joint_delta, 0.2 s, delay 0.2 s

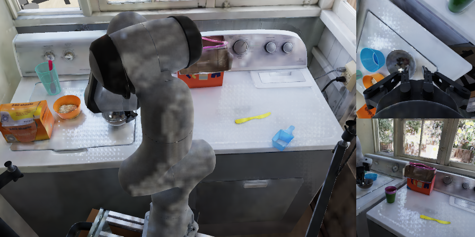R joints 33 -5 9 -159 19 167 13, 331 285 96, 14 20 -97, -54 -81 -25, 36. Camera -413 -142 959, 66 18 -73, 25 -97 -1

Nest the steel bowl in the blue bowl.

R510556501515528543474464
